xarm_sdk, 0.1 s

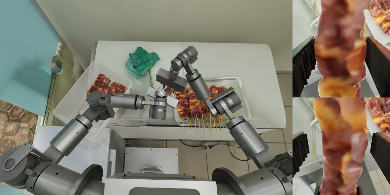R 485 -81 270, 0 0 -100, -44 -90 0, 57. L 420 -48 263, 24 -11 -97, -44 -90 0, 42. Camera 72 42 1310, 32 1 -95, 2 -100 0
right.set_servo_cartesian([484.6, -81.4, 270.3, -179.9, 0.2, -26.0])
right.set_gripper_position(505)
left.set_servo_cartesian([419.9, -48.0, 262.6, -179.9, -15.2, -26.0])
left.set_gripper_position(374)

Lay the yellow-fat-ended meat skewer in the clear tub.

right.set_servo_cartesian([488.3, -82.3, 310.0, -179.8, 0.2, -26.0])
right.set_gripper_position(501)
left.set_servo_cartesian([420.3, -47.7, 283.7, -180.2, -15.8, -25.9])
left.set_gripper_position(319)
